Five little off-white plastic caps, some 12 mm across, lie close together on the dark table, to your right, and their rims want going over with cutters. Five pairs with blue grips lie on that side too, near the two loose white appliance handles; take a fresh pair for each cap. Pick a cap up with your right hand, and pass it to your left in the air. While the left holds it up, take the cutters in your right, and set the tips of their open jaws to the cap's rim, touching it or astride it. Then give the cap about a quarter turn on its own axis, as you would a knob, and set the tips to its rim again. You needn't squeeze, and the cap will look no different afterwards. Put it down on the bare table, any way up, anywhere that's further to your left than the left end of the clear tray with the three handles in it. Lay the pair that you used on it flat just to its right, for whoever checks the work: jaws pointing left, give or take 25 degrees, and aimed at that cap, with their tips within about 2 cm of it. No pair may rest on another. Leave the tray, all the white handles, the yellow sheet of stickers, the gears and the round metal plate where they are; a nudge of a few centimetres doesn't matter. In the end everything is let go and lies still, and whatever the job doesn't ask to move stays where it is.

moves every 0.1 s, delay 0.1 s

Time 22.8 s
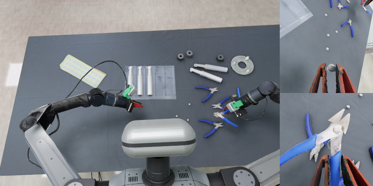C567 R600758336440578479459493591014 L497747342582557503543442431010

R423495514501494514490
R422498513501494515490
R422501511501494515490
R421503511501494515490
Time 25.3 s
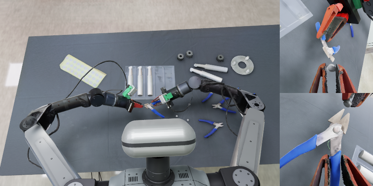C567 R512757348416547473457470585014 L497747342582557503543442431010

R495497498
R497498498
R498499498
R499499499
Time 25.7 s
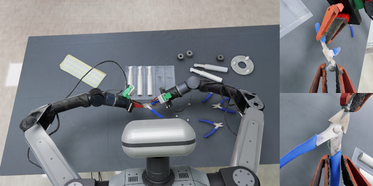C567 R511756348416547473456470585014 L497747342582557503543442431010

hold
R504502499
R508505499
R510507499 L501500500510507500490
R511508499 L500500500520514500490
R508506500 L500500500531522500490
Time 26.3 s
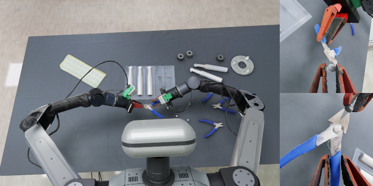C567 R511756347416546472455469584014 L497747342582557503540447425010

R505503500 L500500500540528500490
R503502500 L500500499542529500490
R503502500 L500500499542529500490
R502501500 L500500499542529500490
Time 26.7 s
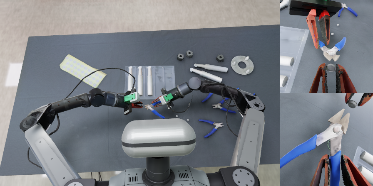C567 R513758347416546472456469584014 L497747343582558503505498400010

R501500500 L500500499541529500490
L500500499531522500490
L499500499520514500490
L499500499510507500490
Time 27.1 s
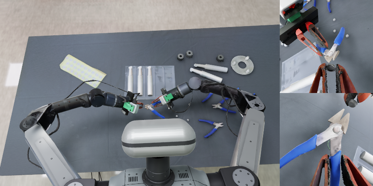C567 R513758347416546472456469584014 L498746342582558503465554423010

hold
hold
hold
R497497500
R493494500
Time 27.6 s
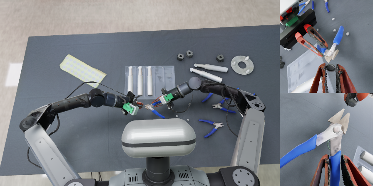C567 R513758347416546472456470584014 L497746342582558503462558428010

R493494500
R492493500
R493494500
R493495499
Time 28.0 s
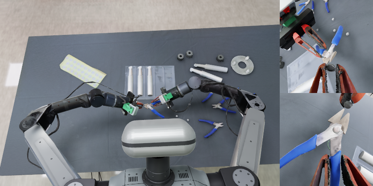C567 R512757347416547473457471585014 L497746342582558503462558428010

R495497499
R496498499
R497498500
R497498500
R497499500
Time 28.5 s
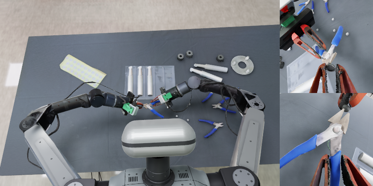C567 R511756347416546473456470585014 L497746342582558503462558428010

R498499500
hold
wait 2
R502503499499499498490
R505507499499499497490
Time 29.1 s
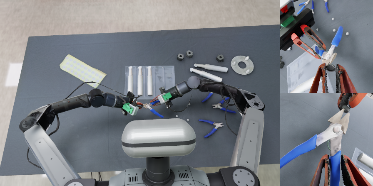C567 R511756347416547473456470585014 L497746342582558503462558428010

R504513500500499491490 L488499504500500502490
R502518501500500486490 L474498507500500503490
R496516500500499485490 L452504518500499513490
R491514500500499485490 L436511528500498523490
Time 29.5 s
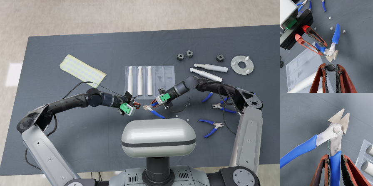C567 R512761347424558472452478585014 L491747342579562501458556429010

R488515500501498485490 L434514534501498526490
R486515500501498486490 L437516534501498526490
R484517499501499486490 L440521532501498525490
R484518500501499485490 L442522531501499525490
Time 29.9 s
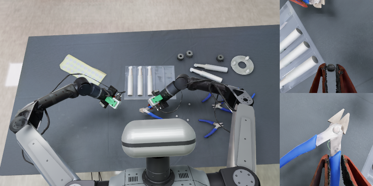C567 R508767346438573472448488584014 L465755353552586501442536427010

R484520499500499486490 L444526530500500525490
R483520499501499487490 L447528530500499524490
R485522498501499490490 L450533528500499523490
R487524497500499493490 L452539525499500522490
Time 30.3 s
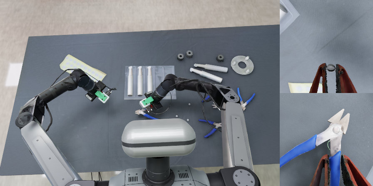C567 R502774347453584474446496584014 L440765364518598502433514427010

R492523498499500496490 L464538519499499514490
R495519498 L476534513499499507490
R499515499 L485528508499499503490
R501513500 L491523505
